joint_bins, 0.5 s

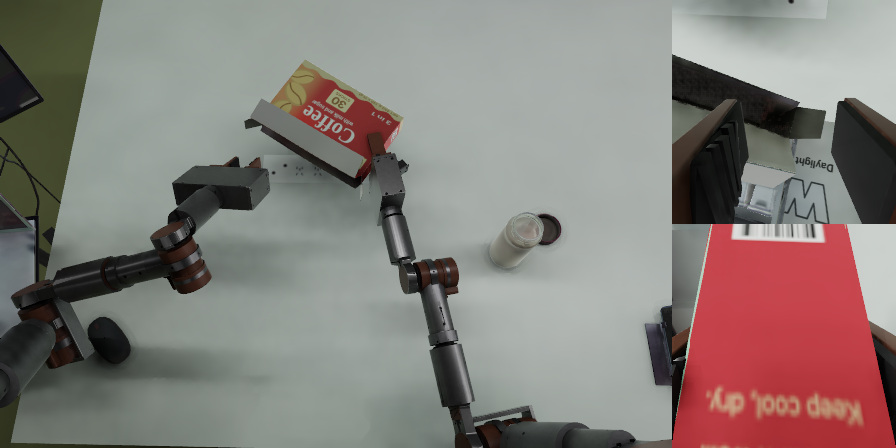R joints -84 107 92 -89 -7 5 82, 643 -106 169, 98 21 -2, -2 0 -100, 42. L joints -123 -78 150 -112 6 87 107, 575 142 209, 73 -25 -64, 14 97 -22, 37. Camera 79 -39 1191, 36 1 -93, 1 -100 0

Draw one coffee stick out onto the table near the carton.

127 126 126 124 128 126 128 143 128 126 122 128 122 121 154 128
